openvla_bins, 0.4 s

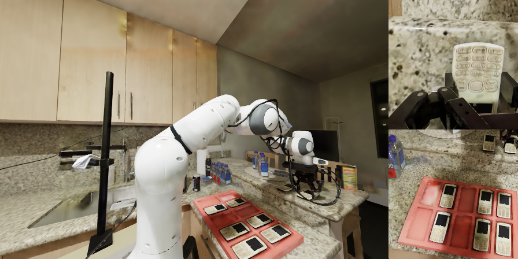R 615 356 598, 1 100 -6, -45 6 89, 55. Camera 467, -1 -100 5

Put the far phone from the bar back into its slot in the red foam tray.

65 110 160 128 130 127 116
